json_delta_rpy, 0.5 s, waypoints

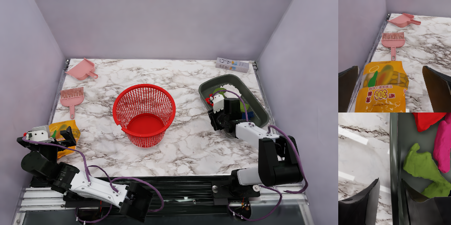R 316 -260 47, 65 18 -74, 41 -90 14, 34. L 194 420 202, 98 19 -2, 19 -98 -1, 104. Camera -174 22 958, 51 -5 -86, -3 -100 4

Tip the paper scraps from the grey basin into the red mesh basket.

{"right": {"position": {"x": 12.5, "y": -3.0, "z": -14.4}, "rotation": {"roll": 0.4, "pitch": -2.7, "yaw": 0.5}, "grip": 0.31}, "left": {"position": {"x": 0.0, "y": -0.1, "z": 0.2}}}
